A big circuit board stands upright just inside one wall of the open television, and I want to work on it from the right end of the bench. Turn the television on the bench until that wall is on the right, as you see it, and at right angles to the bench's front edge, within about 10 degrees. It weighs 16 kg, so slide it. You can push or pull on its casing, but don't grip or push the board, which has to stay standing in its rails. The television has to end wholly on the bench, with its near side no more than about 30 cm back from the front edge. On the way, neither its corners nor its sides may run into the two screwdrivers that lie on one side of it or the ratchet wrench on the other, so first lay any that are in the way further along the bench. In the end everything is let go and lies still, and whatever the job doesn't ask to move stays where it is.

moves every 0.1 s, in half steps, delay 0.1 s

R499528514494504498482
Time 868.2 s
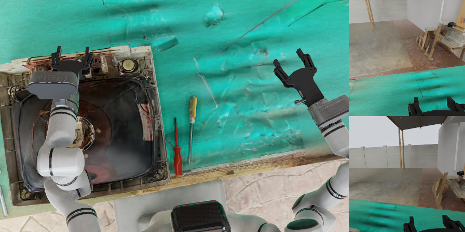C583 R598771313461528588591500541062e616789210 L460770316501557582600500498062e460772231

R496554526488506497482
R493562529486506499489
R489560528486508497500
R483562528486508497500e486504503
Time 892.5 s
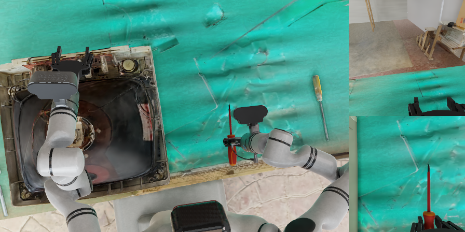C583 R577843260486599506599513509028e636762233 L460770316501557582600500498062e460772231

R559500513
R574500519500502494490e531482465
R549500511e518494477
R546502508499500497490
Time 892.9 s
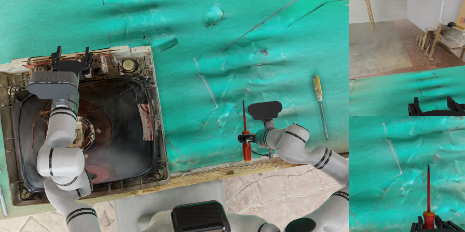C583 R588842262489599506599510510028e642758228 L460770316501557582600500498062e460772231

R562500512501498498490
R578500516502502494490
R548500508
R548500510499500497490
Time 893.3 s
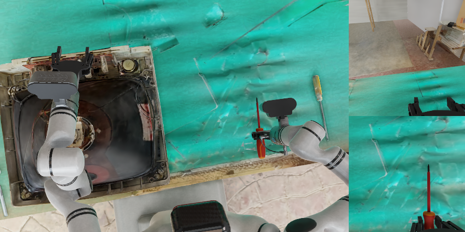C583 R600843265491599507599508511028e646754223 L460770316501557582600500498062e460772231

R559500515501498498490
R577500517502502494490
R546500508
R548500510499500497490
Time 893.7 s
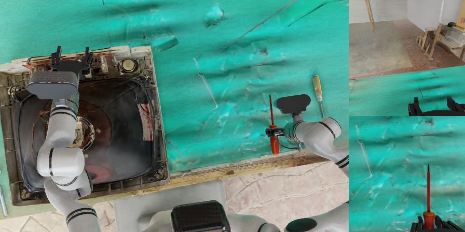C583 R611843267493600507599506512028e648751220 L460770316501557582600500498062e460772231

R559500515499498497490
R575498517502500494490e507494483
R544500509e503500488
R545502505
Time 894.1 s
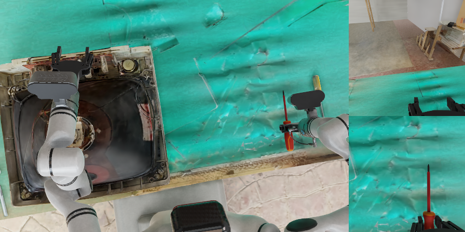C583 R623843270495600507599504514028e649749218 L460770316501557582600500498062e460772231

R559502513499500497490
R577500517500502494490
R542498512
R534518511
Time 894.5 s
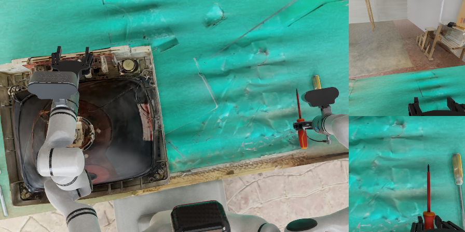C583 R634843272498600507599501514028e650748217 L460770316501557582600500498062e460772231

R539536511501498498490
R535538505
R511536504
R499534502
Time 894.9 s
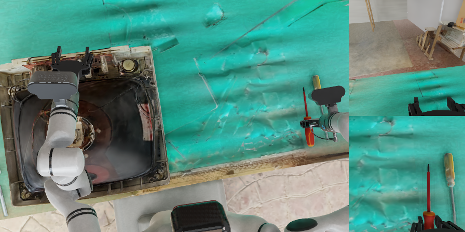C583 R641850274499600507599500515028e649751218 L460770316501557582600500498062e460772231

R496532500
R499526502
R498520499
R497512501
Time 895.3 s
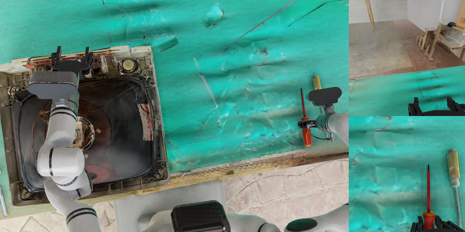C583 R641855274498600507599501515028e647754219 L460770316501557582600500498062e460772231

R499512502
R499514502
R498516499
R500516500
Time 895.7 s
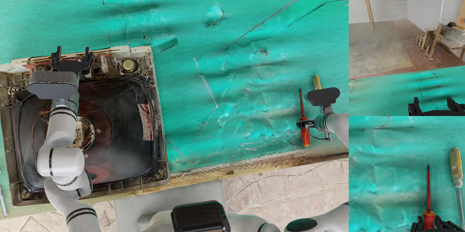C583 R640858274498600507599501515028e647755219 L460770316501557582600500498062e460772231

R500512500
R497506501500500500520
R498502499500498500520
R500502500500498500516
